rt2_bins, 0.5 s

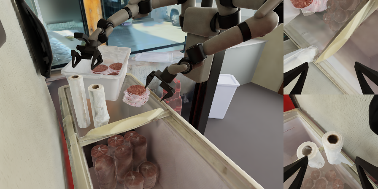R 703 -22 276, 55 62 -56, 75 -66 1, 90. L 439 165 163, 39 -34 -86, -51 69 -51, 89. Base. Camera 790 716 538, -40 -76 -51, -89 46 0

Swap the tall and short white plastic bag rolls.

0 128 128 128 128 128 128 4 185 91 161 44 146 193 1 128 128 128
